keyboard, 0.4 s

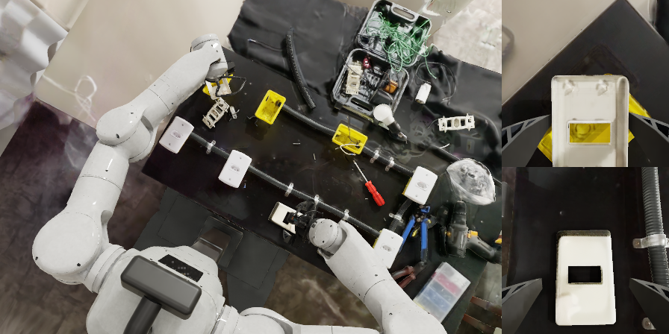R 146 1103 -58, -35 92 16, 48 2 88, 88. L -128 1094 444, -6 98 16, 94 0 35, 88. Camera 1150, 0 99 11, 100 0 0

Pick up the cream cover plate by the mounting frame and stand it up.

R> a10 r34 w12 e7 j14 L> a1 r1 w1 x56
